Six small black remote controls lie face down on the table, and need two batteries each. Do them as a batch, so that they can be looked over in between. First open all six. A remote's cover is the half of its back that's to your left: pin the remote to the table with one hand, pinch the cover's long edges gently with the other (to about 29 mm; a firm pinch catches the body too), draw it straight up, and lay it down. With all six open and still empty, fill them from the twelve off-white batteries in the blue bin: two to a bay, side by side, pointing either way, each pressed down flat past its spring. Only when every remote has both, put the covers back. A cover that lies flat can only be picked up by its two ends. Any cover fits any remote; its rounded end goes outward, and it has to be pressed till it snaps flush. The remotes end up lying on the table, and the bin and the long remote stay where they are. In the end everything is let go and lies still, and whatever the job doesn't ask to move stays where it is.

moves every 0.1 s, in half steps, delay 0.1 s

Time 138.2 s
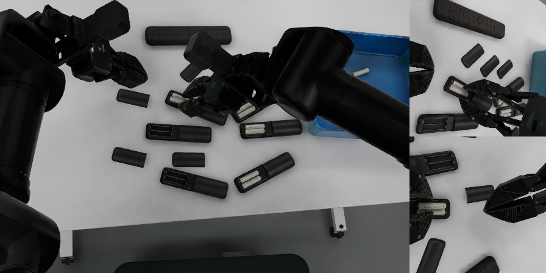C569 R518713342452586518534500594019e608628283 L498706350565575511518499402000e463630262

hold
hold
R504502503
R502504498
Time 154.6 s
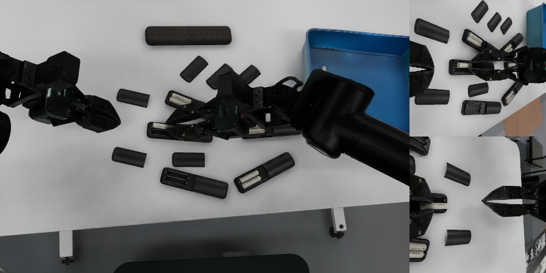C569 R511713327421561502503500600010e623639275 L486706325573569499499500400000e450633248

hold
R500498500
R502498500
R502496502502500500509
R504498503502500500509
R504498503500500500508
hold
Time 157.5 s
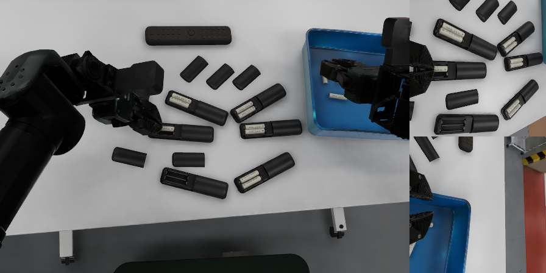C569 R595693362487572568599506512018e655642254 L506712326557582499497501400000e450633247

R528592502496514499500 L490476502499500494500
R505578495 L477462503500500486500
R497544493 L429474501499498480500
R497518493 L397488500500498476500
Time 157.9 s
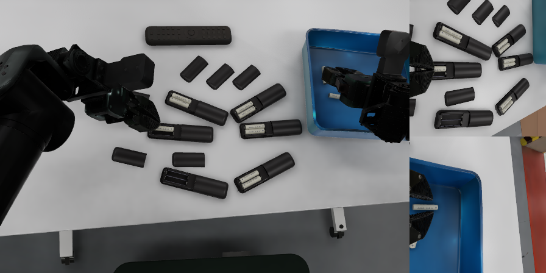C569 R601708364494573568600506502018e652646252 L502706326565576497495501400000e450632247

L399500500497494481500
L429500503498494486500
L471496506499498492500
L489500504
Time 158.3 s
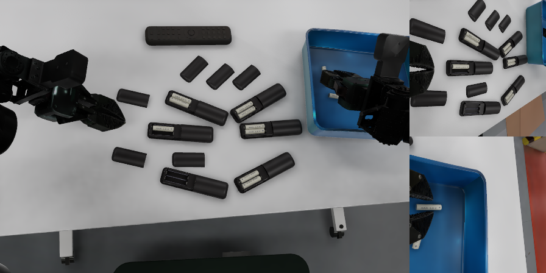C569 R601708364494573568600506502018e651646252 L486706325573569498498499400000e451633249

L503498505
hold
hold
hold
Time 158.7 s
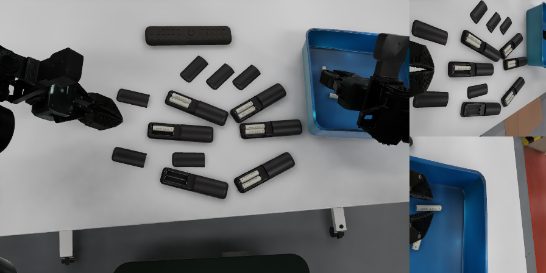C569 R601708364494573568600506502018e651647251 L487706326573569498498500400000e452633250

hold
R500518500
R500536500
R501538494
R501528494
R500514500
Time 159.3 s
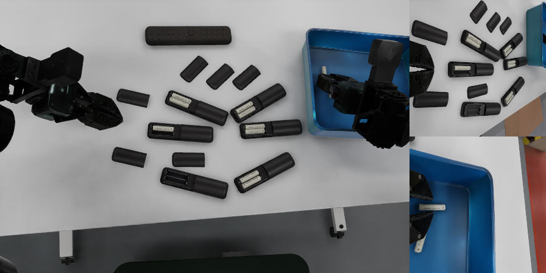C569 R601713364494573568600506502018e650648251 L487706326573569498497499400000e452633250

R498512498
R498506500498500500488
R500504498498500500488
R500502500500500500491
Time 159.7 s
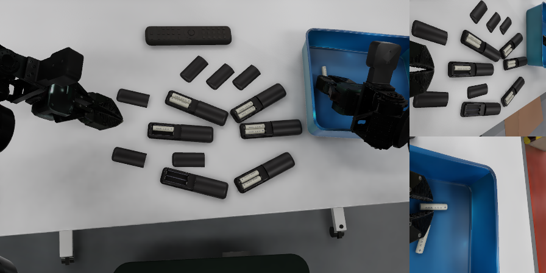C569 R601715364494573568600506502010e649648251 L487706326573569498497499400000e452633250

hold
hold
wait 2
R500474500
R500446500
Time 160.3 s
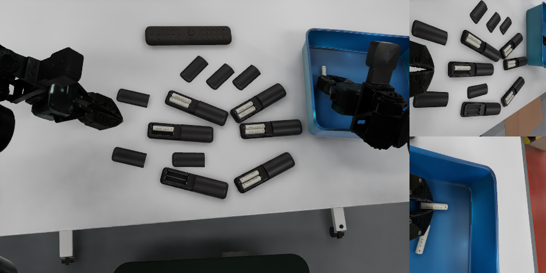C569 R601715363494574568600506502010e650648251 L487706326573569498497499400000e452633250

R499400504
R495372503
R449398490503476496490
R407442471501452492490
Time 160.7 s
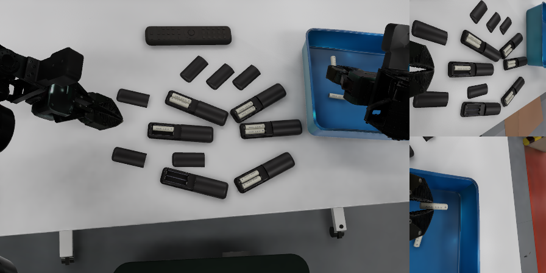C569 R598697362493574567600505505010e652644253 L487706326573569498497499400000e452633250

R382482453500442490504
R378492453502442490500
R376506450500442488490e470490538
R372510450500440490490e461490544
